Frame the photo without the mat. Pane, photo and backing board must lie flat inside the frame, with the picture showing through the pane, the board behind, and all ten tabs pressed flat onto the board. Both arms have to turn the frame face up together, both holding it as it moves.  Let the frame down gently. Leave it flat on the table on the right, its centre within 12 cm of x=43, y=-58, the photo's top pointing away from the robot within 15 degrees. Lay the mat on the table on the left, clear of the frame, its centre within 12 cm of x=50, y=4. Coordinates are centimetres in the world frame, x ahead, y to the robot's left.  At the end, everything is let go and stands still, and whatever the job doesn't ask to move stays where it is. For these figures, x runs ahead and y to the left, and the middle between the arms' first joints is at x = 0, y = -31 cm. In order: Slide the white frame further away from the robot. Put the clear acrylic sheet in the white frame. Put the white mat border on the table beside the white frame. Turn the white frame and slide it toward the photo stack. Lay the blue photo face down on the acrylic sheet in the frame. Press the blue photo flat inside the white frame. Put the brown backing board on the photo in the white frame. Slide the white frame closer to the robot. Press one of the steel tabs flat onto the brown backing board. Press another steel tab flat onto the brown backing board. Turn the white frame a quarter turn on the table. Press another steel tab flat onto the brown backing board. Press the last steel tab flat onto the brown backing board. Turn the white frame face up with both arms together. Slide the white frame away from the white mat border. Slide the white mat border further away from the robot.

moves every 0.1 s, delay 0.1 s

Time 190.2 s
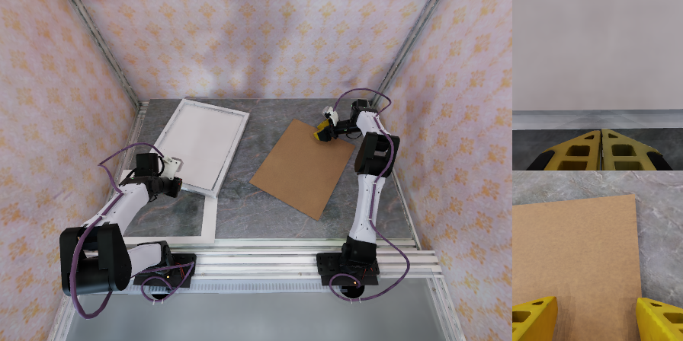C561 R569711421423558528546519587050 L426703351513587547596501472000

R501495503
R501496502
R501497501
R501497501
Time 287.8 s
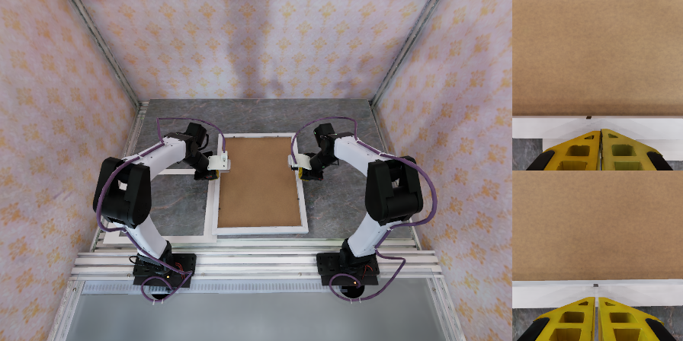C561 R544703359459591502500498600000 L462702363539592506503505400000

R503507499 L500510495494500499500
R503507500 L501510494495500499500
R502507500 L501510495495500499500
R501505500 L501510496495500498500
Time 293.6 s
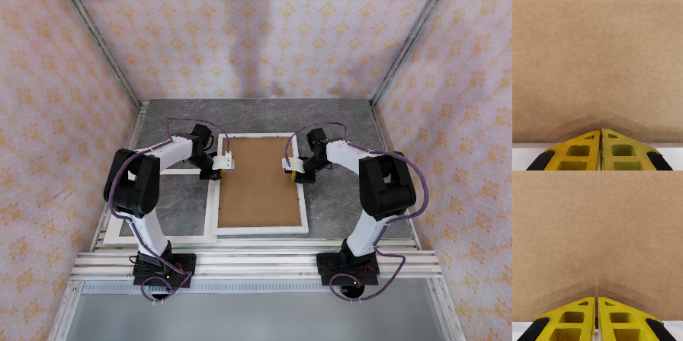C561 R537709359455589501499499600000 L466708363542591502503501400000

R510508496498501494500 L499514496499500504500
R510507496498501493500 L500515496499500504500
R509507496498501493500 L501514496499500504500
R507508496498501493500 L502514496499500504500
R509508493497501493500 L501515493498500504500
R511508491496501493500 L500515490496501505500
R513494492495500492500 L499501492496501505500
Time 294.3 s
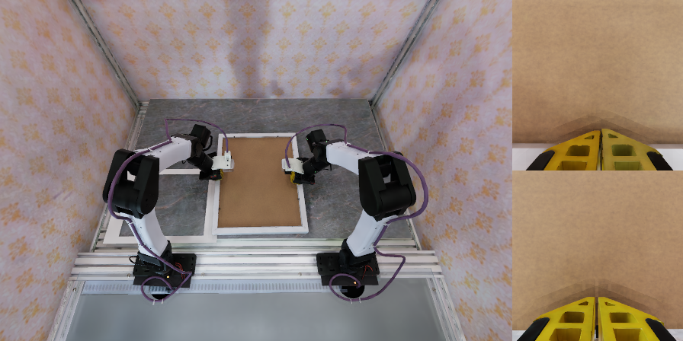C561 R537709359453588501499498600000 L466708363544590503504501400000

R514480494495499492500 L497487494496502505500
R523479498497500493500 L489485498498501504500
R530480504500501494500 L480484504501500504500
R526485503501501496500 L482487507503500503500
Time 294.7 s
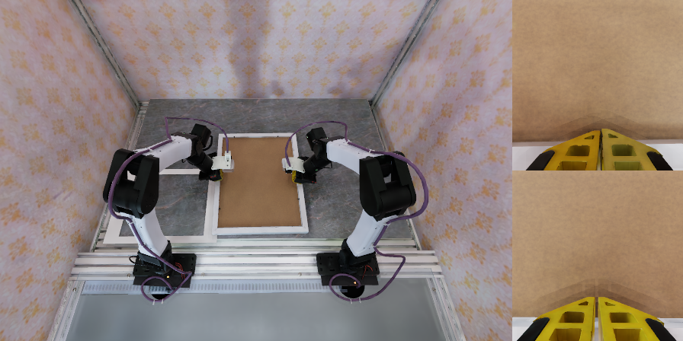C561 R539708358457590498500502600000 L465707362542591499502498400000

R517484503503499497500 L486488507504500503500
R507484502503498498500 L494488506504500502500
R505484503503498498500 L497488505504501502500
R504484503503498498500 L497488505504500502500
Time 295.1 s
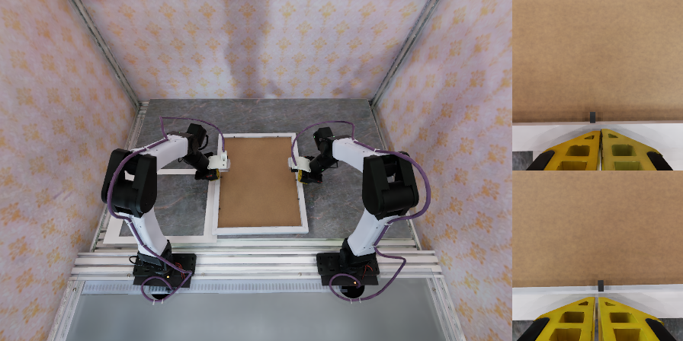C561 R544708359458591498502503600000 L462707362542591499503497400000

R504484502503498498500 L497488505504500502500
R503485503503498498500 L497488506504500502500
R502489502503499499500 L498488506503500502500
R501495500 L499490505503500501500
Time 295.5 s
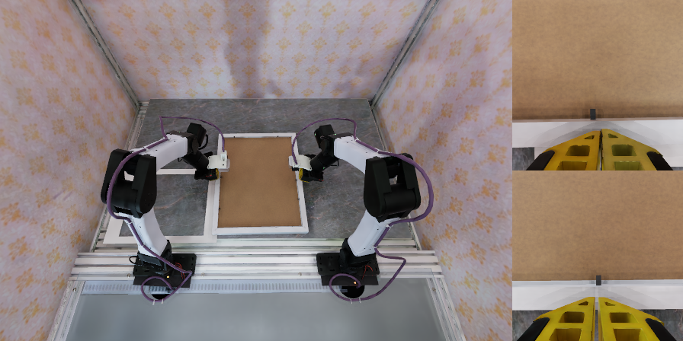C561 R544704359459591500500501600000 L462706363541591500502498400000

L500495502
R501502499
R500502499 L500502498
L500502498
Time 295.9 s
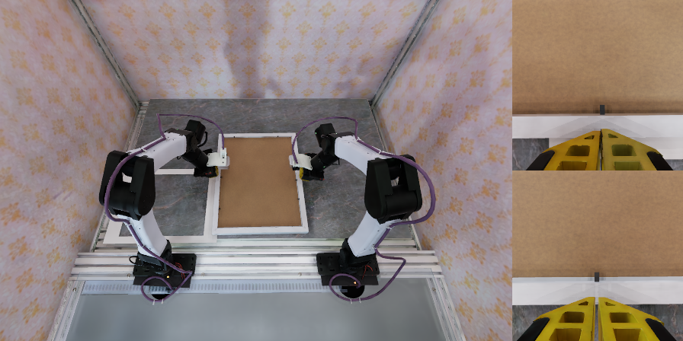C561 R545703359459591500500500600000 L462704364540591502502501400000

L500502498
L500502498
L500502499
L500502498
L500502498
L500502499
L500502499
L500502499
L500502499
L500502499
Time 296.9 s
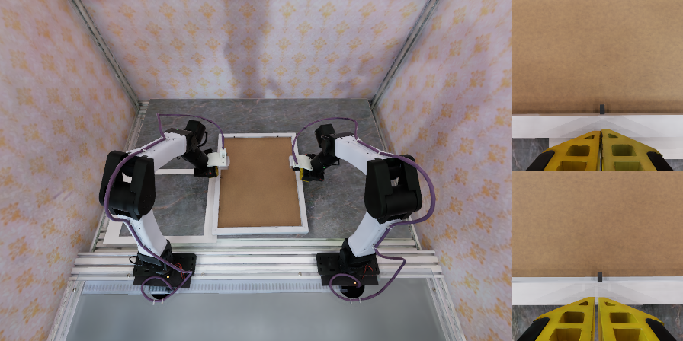C561 R545704359459591500500500600000 L462704364540591502503501400000

L500502499
R500499518499499500500 L500502514498500500500
R500499533498499500500 L499501529496501501500
R499499549497499500500 L499501546496501501500
R501504551495499499500 L498502555497500500500
R502506547493499499500 L497503553496500500500
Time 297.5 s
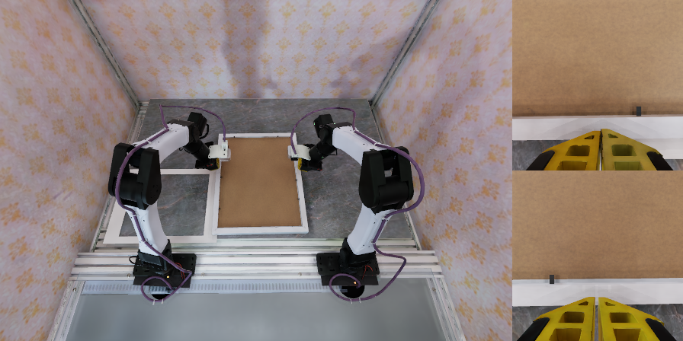C561 R544702371459591503500497600000 L462703374540592501502501400000

R502506545493499499500 L498504551495500500500
R502508543495499499500 L500506550498501500500
R503512541496500500500 L501510547499500499500
R503513522495500500500 L500511527
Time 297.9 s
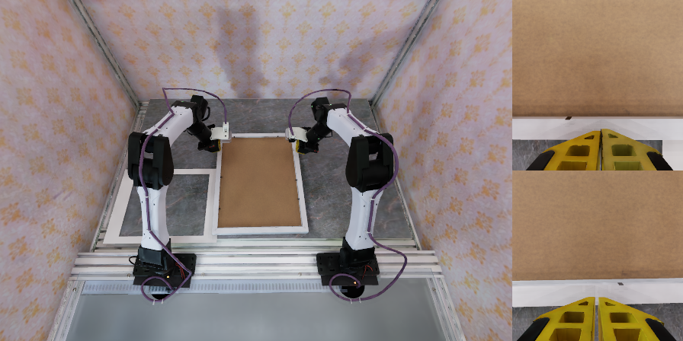C561 R543701391459591504500495600000 L462703394540592504503503400000

R504513506494499499500 L499510511497500500500
R503511494493499499500 L498509498496500500500
R502510495494499499500 L499507499497501500500
R502510497495499500500 L499507500
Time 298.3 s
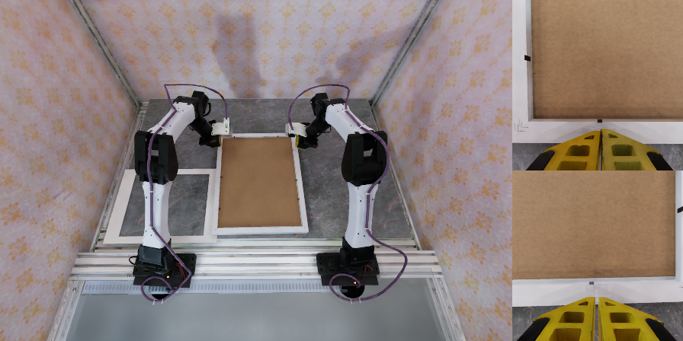C561 R543702395459591504501496600000 L462704398540592504503503400000

R502511497496499500500 L500507501
R502510497496499500500 L500506502
R502506497 L500505502
R501502499 L500503501
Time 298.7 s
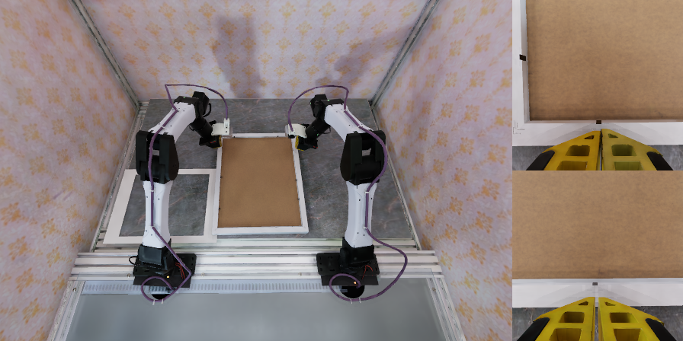C561 R544704394460591500500499600000 L462705398540592502502501400000

hold
hold
hold
hold
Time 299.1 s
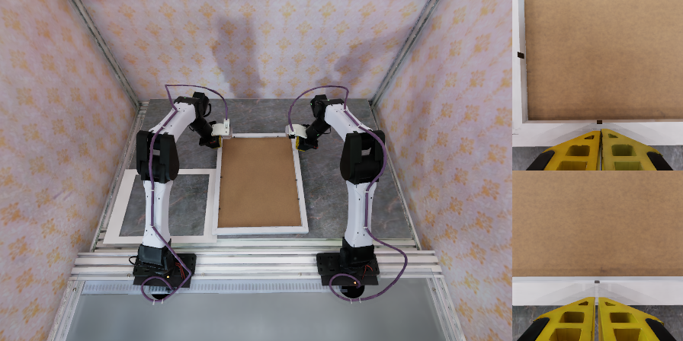C561 R544705394460591500500500600000 L462705398540592502502501400000

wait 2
R497502501 L501502501
R495505501 L501505502
R496506502501500500500 L501505502
R496506502 L501504503501500499500
R496510501 L501507502
R497516500 L501511501501500499500
